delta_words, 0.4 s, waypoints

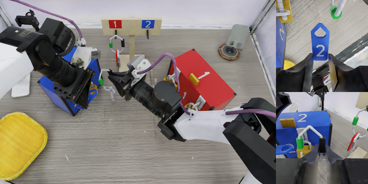R -65 538 352, -77 -8 64, 64 0 77, 10. L -157 549 269, 39 92 6, 80 -31 -51, 29. Camera 720, 2 88 48, 100 -2 0

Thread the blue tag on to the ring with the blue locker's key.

R right 0 close 10 L right 7 up 13 near 3 cw 2 tipright 2 close 29
